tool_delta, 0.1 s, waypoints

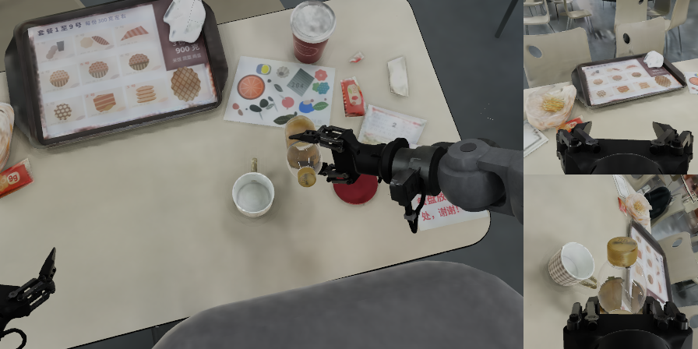R 64 943 297, -79 55 28, -27 -72 64, 55. L -367 870 114, 7 57 82, 100 -1 -8, 89. Camera 1088, 0 97 26, 100 0 0

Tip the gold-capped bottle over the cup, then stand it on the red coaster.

R525519565496501470460
